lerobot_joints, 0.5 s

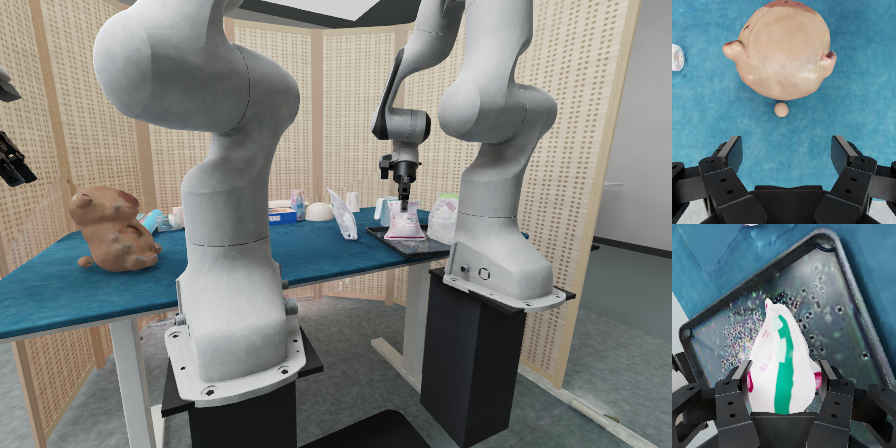R joints 2 8 -16 -142 14 121 -125, 347 -300 82, -41 27 -87, 72 -49 -49, 51. L joints 35 7 19 -121 -20 108 101, 336 596 203, 6 -42 -90, -99 -14 0, 70. Camera -437 277 251, 89 -39 -22, -40 -92 1
{"right_j1.pos": 2.5, "right_j2.pos": 8.4, "right_j3.pos": -15.7, "right_j4.pos": -141.8, "right_j5.pos": 13.9, "right_j6.pos": 121.0, "right_j7.pos": -125.1, "right_grip.pos": 60, "left_j1.pos": 35.3, "left_j2.pos": 7.3, "left_j3.pos": 18.6, "left_j4.pos": -121.3, "left_j5.pos": -20.4, "left_j6.pos": 108.3, "left_j7.pos": 101.2, "left_grip.pos": 82}

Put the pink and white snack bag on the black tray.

{"right_j1.pos": 2.2, "right_j2.pos": 8.7, "right_j3.pos": -15.3, "right_j4.pos": -141.4, "right_j5.pos": 13.9, "right_j6.pos": 121.0, "right_j7.pos": -125.3, "right_grip.pos": 82, "left_j1.pos": 35.3, "left_j2.pos": 7.3, "left_j3.pos": 18.6, "left_j4.pos": -121.3, "left_j5.pos": -20.4, "left_j6.pos": 108.3, "left_j7.pos": 101.2, "left_grip.pos": 82}
